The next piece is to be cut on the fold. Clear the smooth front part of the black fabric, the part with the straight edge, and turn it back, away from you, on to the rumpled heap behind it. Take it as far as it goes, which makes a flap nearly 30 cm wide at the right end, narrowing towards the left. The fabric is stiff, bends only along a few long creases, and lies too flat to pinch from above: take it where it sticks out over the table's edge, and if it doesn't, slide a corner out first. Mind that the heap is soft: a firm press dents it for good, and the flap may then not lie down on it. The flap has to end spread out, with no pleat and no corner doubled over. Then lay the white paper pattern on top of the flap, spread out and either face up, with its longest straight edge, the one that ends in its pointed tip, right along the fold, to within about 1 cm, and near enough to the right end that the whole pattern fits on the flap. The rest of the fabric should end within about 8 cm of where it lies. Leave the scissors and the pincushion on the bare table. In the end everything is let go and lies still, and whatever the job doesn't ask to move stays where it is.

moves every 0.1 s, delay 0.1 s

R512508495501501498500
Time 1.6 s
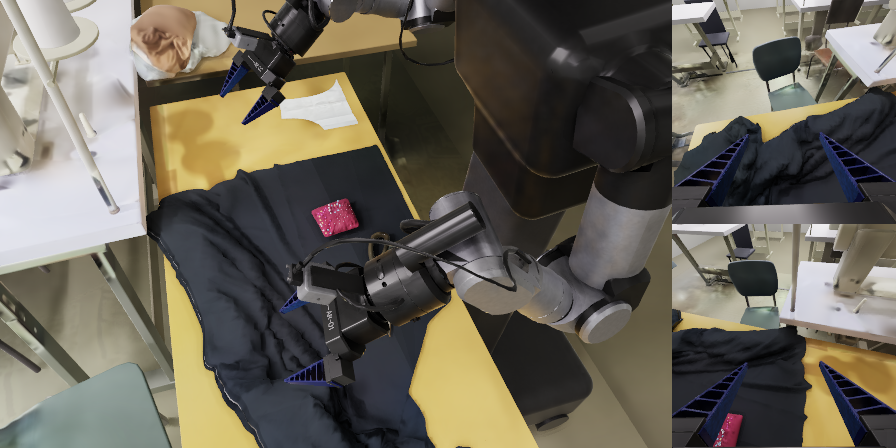C550 R444665462431559457447500585104e546637522 L479664333418557489488501599104e585661351

R523517490503502495500
R520515490502501495500
R520513490501501496500
R525518490502503495500
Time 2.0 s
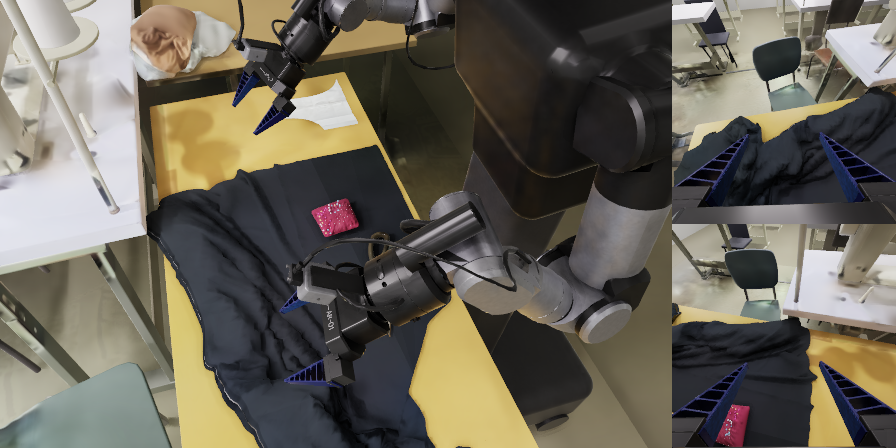C550 R451670459433563461449500586104e548639521 L479664333418557489488501599104e585661351

R530522486503502494500
R519513490502501496500
R519513491501501496500
R524517490502502495500
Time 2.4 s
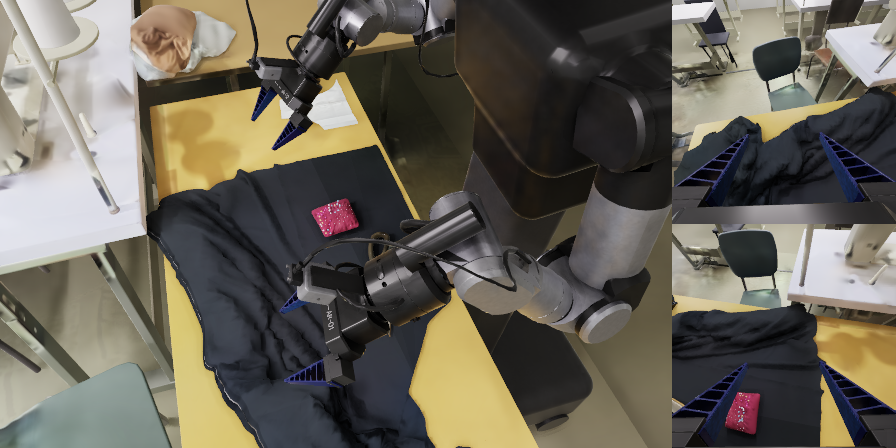C550 R460676455436569465452500588104e552642518 L479664333418557489488501599104e585661351

R530521487502502494500
R519512491501501496500
R520513491501501496500
R524517490502502496500
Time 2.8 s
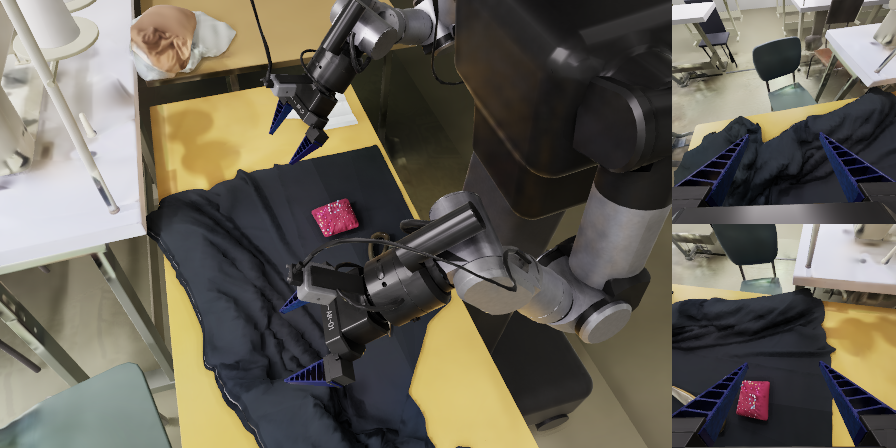C550 R469683452440573469455501589104e555645515 L479664333418557489488501599104e585661351

R531521487502502494500
R520513492501501496500
R519512491501501497500
R525517491502502496500
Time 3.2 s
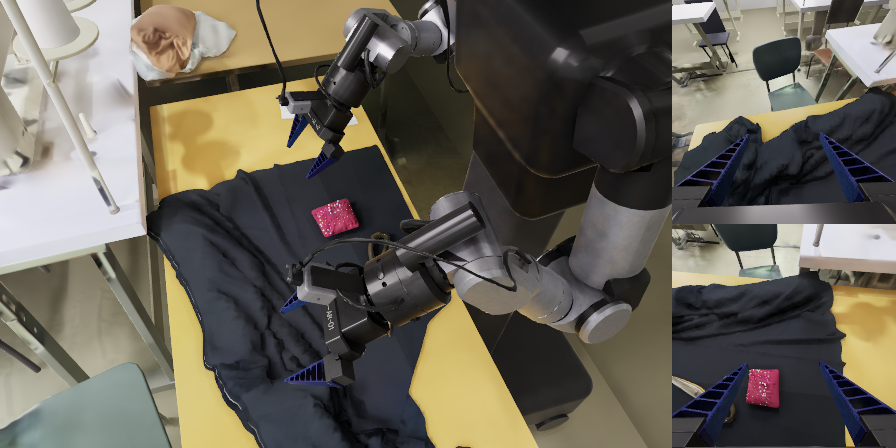C550 R478689448443577472457500590104e559648511 L479664333418557489488501599104e585661351

R532521487502502494500
R520513492501501497500
R520512492500500497500
R523514492501501497500
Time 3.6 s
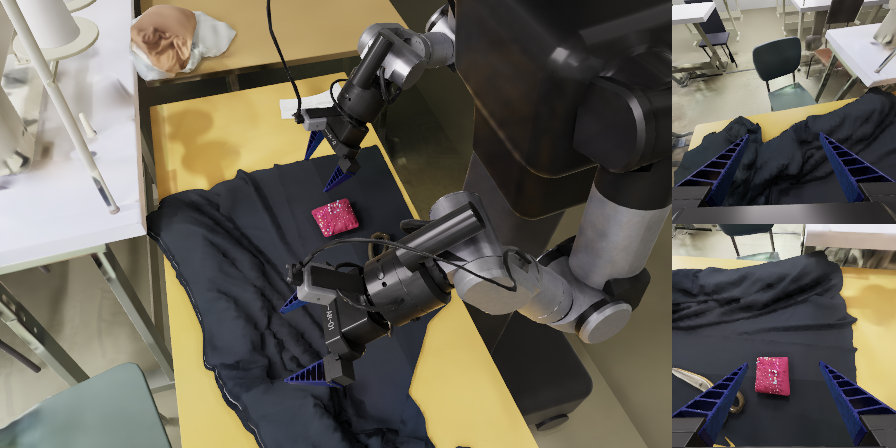C550 R487695445446581476459500591104e564651507 L479664333418557489488501599104e585661351

R525515490501501496500
R522513492501501497500
R512508496
R510507496
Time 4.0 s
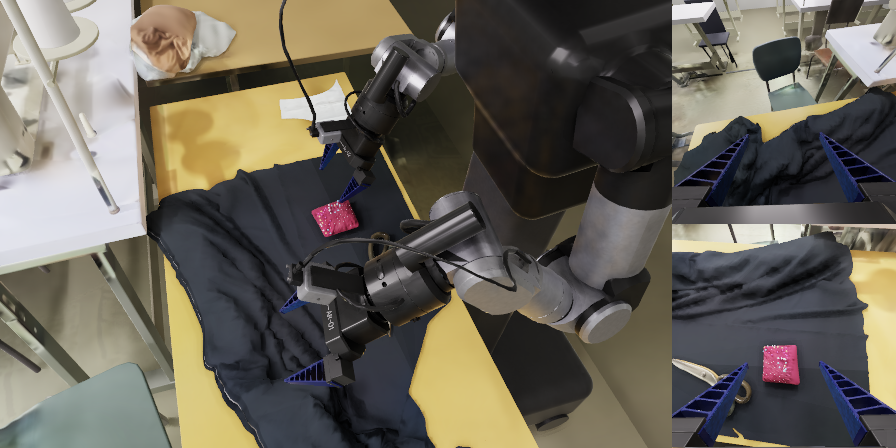C550 R495700442448583478460500592104e570652504 L479664333418557489488501599104e585661351

R509507497500501499500
R512508496
R509506497500501498500
R508505497
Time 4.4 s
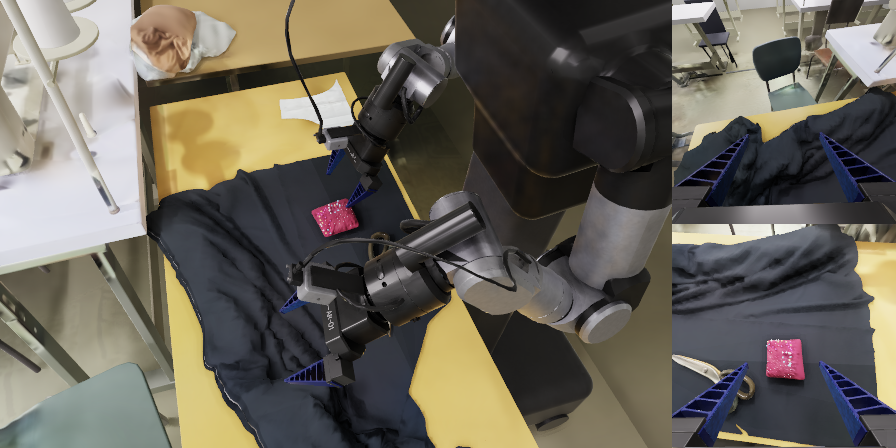C550 R498703441449583478461500592104e572652503 L479664333418557489488501599104e585661351

R506504498
R507504498501500499500
R506504498
R506505498
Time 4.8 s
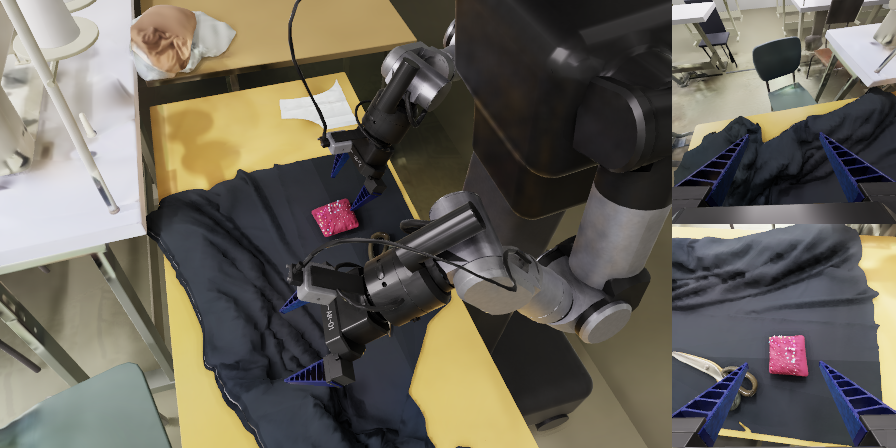C550 R501704440450584479461500592104e574652502 L479664333418557489488501599104e585661351

R504503499
R502501499
hold
hold
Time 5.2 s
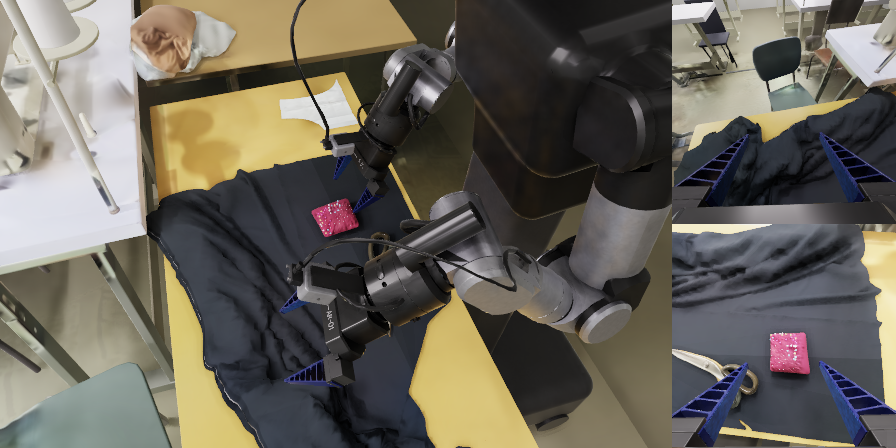C550 R502705440450584480461500592104e574652502 L479664333418557489488501599104e585661351

R495510502
R489519504
R487526507501499499500
R488529505
R492529503
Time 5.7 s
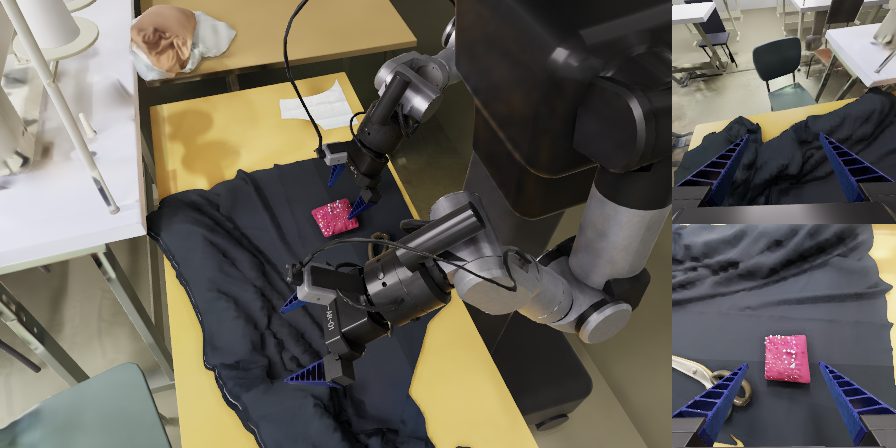C550 R498713441451585479461501592104e573652503 L479664333418557489488501599104e585661351

R496528501
R498526499
R498524499
R499514499500500500460
